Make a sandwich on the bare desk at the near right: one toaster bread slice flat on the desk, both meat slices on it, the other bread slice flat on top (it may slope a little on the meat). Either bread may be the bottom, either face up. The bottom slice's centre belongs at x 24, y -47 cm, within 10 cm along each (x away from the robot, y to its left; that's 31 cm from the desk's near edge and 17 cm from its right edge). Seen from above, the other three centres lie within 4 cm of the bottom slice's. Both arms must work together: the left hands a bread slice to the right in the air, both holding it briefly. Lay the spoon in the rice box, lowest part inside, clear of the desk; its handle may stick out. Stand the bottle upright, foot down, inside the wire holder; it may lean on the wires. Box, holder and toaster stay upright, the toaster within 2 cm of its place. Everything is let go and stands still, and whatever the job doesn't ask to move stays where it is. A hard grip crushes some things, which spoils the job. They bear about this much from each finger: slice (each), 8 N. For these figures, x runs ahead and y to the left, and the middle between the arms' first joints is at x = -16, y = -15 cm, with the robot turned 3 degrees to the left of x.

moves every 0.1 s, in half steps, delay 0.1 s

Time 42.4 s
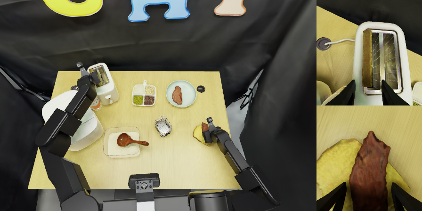C565 R575782335486591539594500535061e619721249 L403731400483575564590485541034e384690300

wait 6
R498482500502496498500
R500466502506494496500
R486440523510494495515
R479422543513496493515
R452426585510506497508
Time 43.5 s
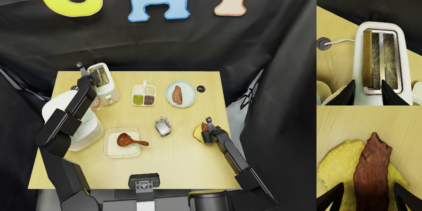C565 R574778336487591540593497536072e618722252 L403731400483575564590485541034e384690300

R428448605504514502500
R404470612501514508500
R426478607498518504500e414546608
R436476610498520502500
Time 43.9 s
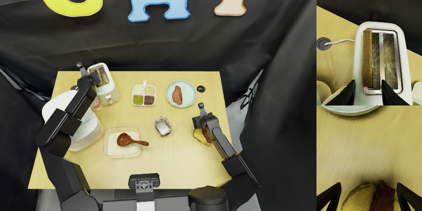C565 R560769355492590542596496527076e606730269 L403731400483575564590485541034e384690300

R432474612498520504500
R432478608498520504500
R438478608498522502500
R436480606494520502500
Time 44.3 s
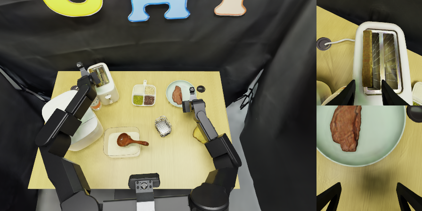C565 R546764377496591542599498512076e588732290 L403731400483575564590485541034e384690300

R436480608494520502500e403448603
R443488600494520502500
R454500591494520500500
R476538552494514500500
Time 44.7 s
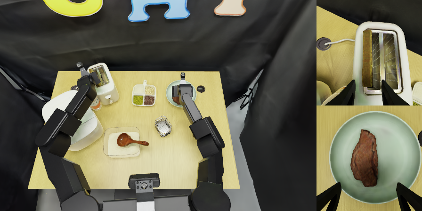C565 R532761397500592540600500499076e569725308 L403731400483575564590485541034e384690300

R495564520494506500500
R516566499494504500500
R519554493494506500500
R504534494
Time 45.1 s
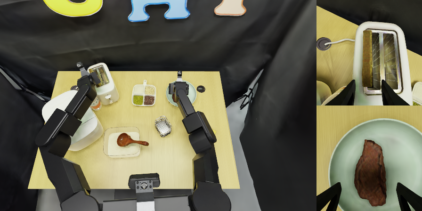C565 R531769403503592539600499495076e560722313 L403731400483575564590485541034e384690300

R496520498
R498510498
R500506498
R500502498
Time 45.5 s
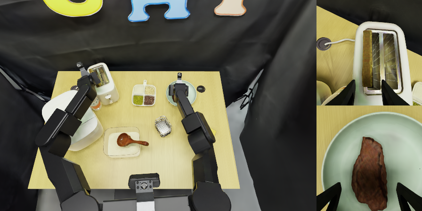C565 R531773402504592538600498495076e559723313 L403731400483575564590485541034e384690300

hold
hold
hold
hold
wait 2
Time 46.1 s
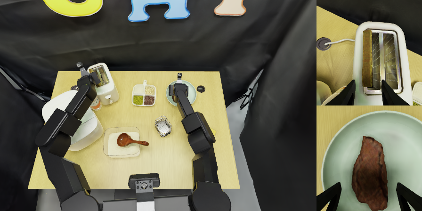C565 R530773402503593538600499495076e559723313 L403731400483575564590485541034e384690300

hold
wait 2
R504514500
R504528502500498500500
R506544498
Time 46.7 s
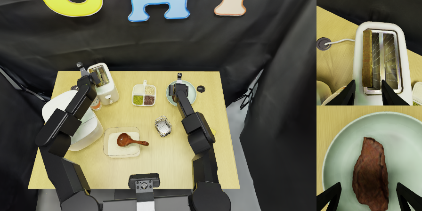C565 R530774403502592539600499496076e559723313 L403731400483575564590485541034e384690300

R502550496
R498546494
R498538494
R500524496
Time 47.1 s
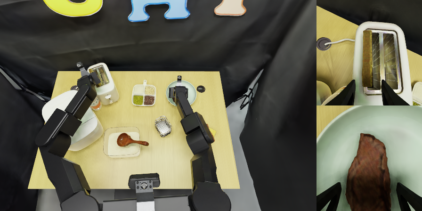C565 R531782403502592539600499496076e557724313 L403731400483575564590485541034e384690300

R500518496
R498510500498500500495
R496506498498500502495
R496500502500500500495
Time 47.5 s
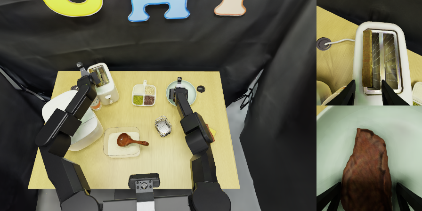C565 R531785402502593537600499496072e556724313 L403731400483575564590485541034e384690300

R498498502500500500495
R498498502500500500495
R498498502500500500495
R498498502500500500495
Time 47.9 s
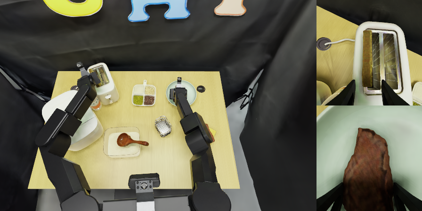C565 R531785402502593537600500496065e556724313 L403731400483575564590485541034e384690300

R500498502500500500495
R502500500500500500495
R502500500500500500495
hold
